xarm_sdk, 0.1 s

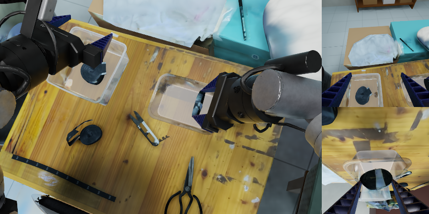R 396 -17 58, -1 56 -83, -100 -2 0, 63. L 435 223 241, 80 -12 -59, -14 -99 1, 103. Camera 209 -142 857, 18 25 -95, 35 -92 -18
right.set_servo_cartesian([395.8, -17.1, 57.6, -179.7, 33.9, -88.8])
right.set_gripper_position(519)
left.set_servo_cartesian([435.3, 222.8, 240.6, 178.9, -53.9, -7.3])
left.set_gripper_position(850)

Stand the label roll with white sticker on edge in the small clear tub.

right.set_servo_cartesian([394.8, -17.1, 51.5, -179.9, 33.9, -89.0])
right.set_gripper_position(192)
